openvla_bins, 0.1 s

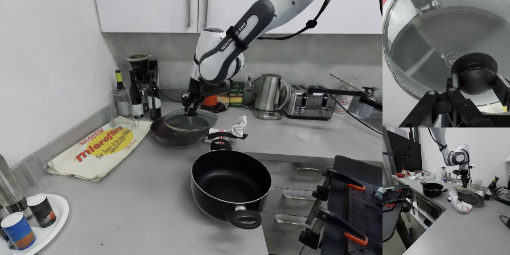R -2 -82 839, -23 72 66, -77 29 -58, 47. Camera 492, 1 -89 -45

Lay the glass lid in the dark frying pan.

124 132 141 129 127 128 18
